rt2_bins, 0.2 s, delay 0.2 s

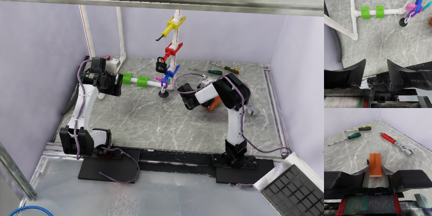R 347 -195 83, 76 -61 -23, -63 -78 2, 35. L 201 277 232, 70 -16 -69, -23 -97 -1, 69. Camera -740 -45 1165, 67 7 -74, 9 -100 -1

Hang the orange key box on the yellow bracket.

0 128 128 128 129 129 128 152 128 128 128 128 128 128 52
